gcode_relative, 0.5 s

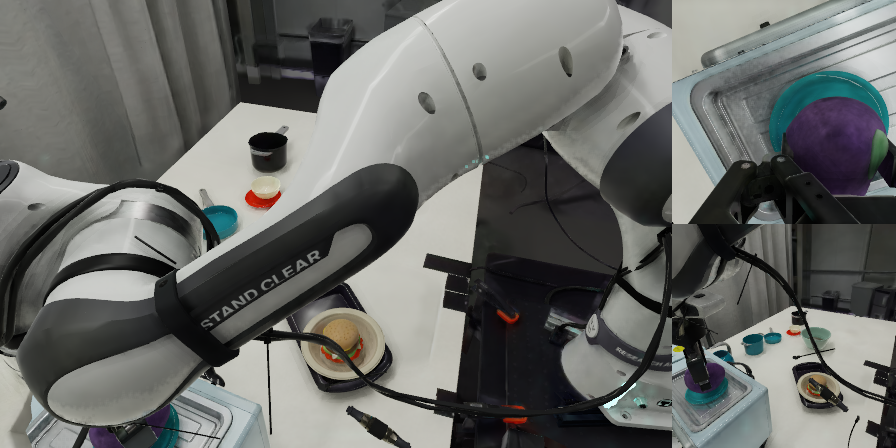R 624 360 237, 0 -1 -100, 89 -46 0, 60. Camera 327 517 751, 21 -73 -65, -96 -28 0

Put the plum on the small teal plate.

G91 G1 X-0.3 Y-0.2 Z0.0 A-0.3 B0.1 C0.0 S87.6
